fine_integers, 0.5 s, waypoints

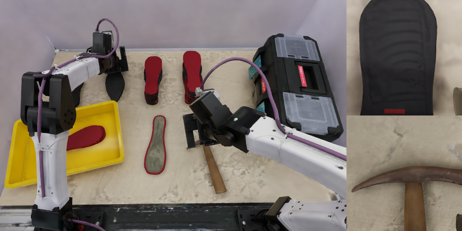R 249 -116 99, 47 9 -88, 19 -98 0, 89. L 615 258 32, 72 13 -68, 17 -98 -1, 89. Camera 0 -7 694, 49 -1 -87, -1 -100 0
24880,-11553,9899,-29862,-2864,-7683,8943,61482,25752,3231,-28025,-2430,-12206,8923

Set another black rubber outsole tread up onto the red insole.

24245,-13020,9071,-29731,-3592,-7388,8996,61590,25714,3761,-27998,-2406,-12332,9022
